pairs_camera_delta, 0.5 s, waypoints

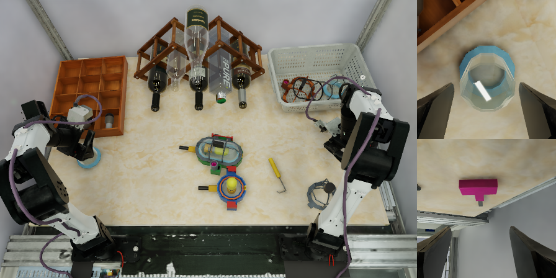R 469 80 956, 26 72 64, 85 -49 21, 68. L -420 32 1020, 28 3 96, 88 40 -27, 77. Camera 957, -4 -48 -87

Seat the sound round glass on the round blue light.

R: position x=-1 y=-1 z=-4 rotation rx=+0.1 ry=+0.1 rz=+0.0 | L: position x=+0 y=+0 z=+0 grip=-3
